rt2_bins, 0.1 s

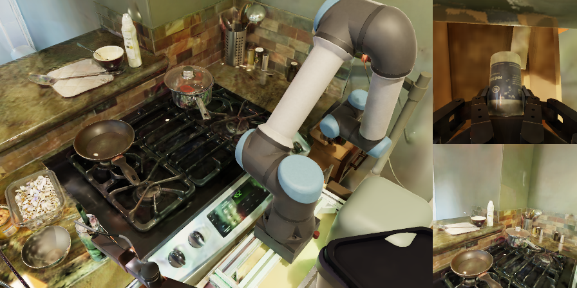R 538 117 125, 25 21 -94, 97 -5 25, 40. Camera -534 -210 1052, 52 50 -69, 69 -72 0

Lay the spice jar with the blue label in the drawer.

0 128 128 128 129 128 129 166
